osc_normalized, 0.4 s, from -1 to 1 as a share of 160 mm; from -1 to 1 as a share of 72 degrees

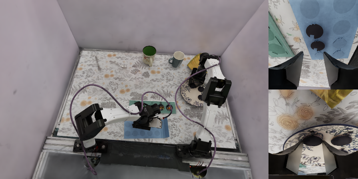R 447 -363 23, 2 0 -100, -41 -91 -1, 44. L 151 31 44, 6 -10 -99, -99 12 -8, 48. Camera -100 44 937, 47 2 -88, 4 -100 0

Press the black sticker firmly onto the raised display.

[-0.010, -0.005, 0.014, -0.001, 0.002, -0.006, -0.27, 0.000, 0.000, 0.000, 0.000, 0.000, 0.000, -0.06]
